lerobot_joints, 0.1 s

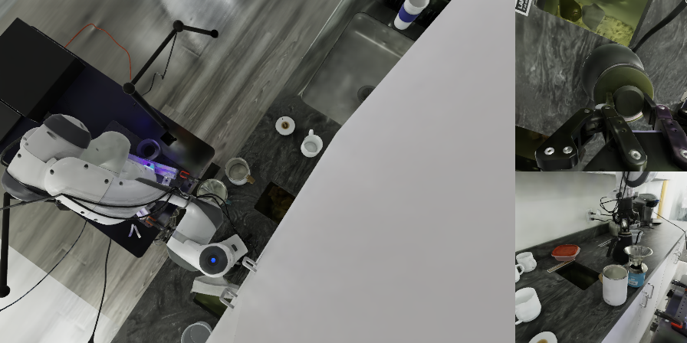R joints 13 -7 -14 -132 -10 126 -109, 498 -42 188, 2 -12 -99, -92 -38 3, 38. Camera 539 140 1327, -10 13 -99, 83 55 -1
{"j1.pos": 12.5, "j2.pos": -6.8, "j3.pos": -14.2, "j4.pos": -131.9, "j5.pos": -9.9, "j6.pos": 125.9, "j7.pos": -109.3, "grip.pos": 43}

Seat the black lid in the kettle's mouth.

{"j1.pos": 12.5, "j2.pos": -6.3, "j3.pos": -14.1, "j4.pos": -132.5, "j5.pos": -10.6, "j6.pos": 126.9, "j7.pos": -108.8, "grip.pos": 0}
